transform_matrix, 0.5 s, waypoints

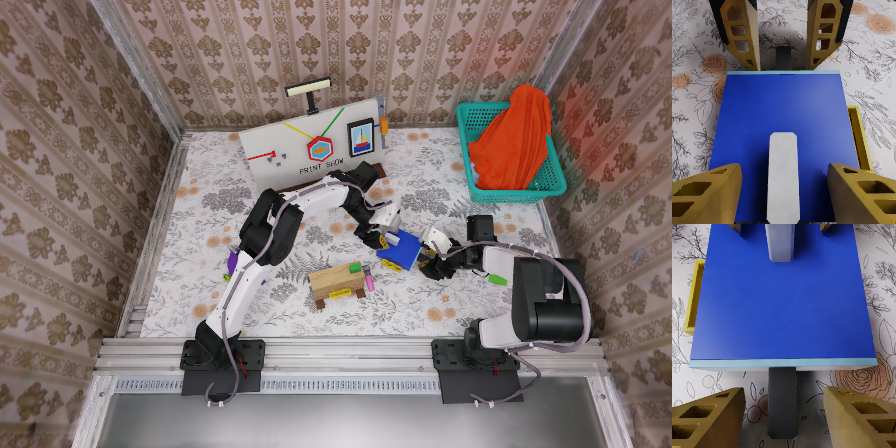R 250 -215 20, 32 58 -75, 87 -49 0, 45. L 302 -118 44, -39 -68 -62, -88 48 1, 48. Camera -165 4 949, 49 2 -87, 0 -100 -3
right matrix: 0.366 0.873 0.322 0.250 0.651 -0.488 0.582 -0.215 0.665 -0.004 -0.747 0.020; gripper: 0.045
left matrix: -0.291 -0.876 -0.386 0.302 -0.546 0.483 -0.685 -0.118 0.786 0.011 -0.618 0.044; gripper: 0.048

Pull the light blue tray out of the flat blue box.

right matrix: 0.369 0.873 0.320 0.249 0.650 -0.489 0.582 -0.215 0.664 -0.006 -0.747 0.020; gripper: 0.005
left matrix: -0.295 -0.876 -0.383 0.302 -0.540 0.483 -0.690 -0.118 0.789 0.004 -0.615 0.046; gripper: 0.004
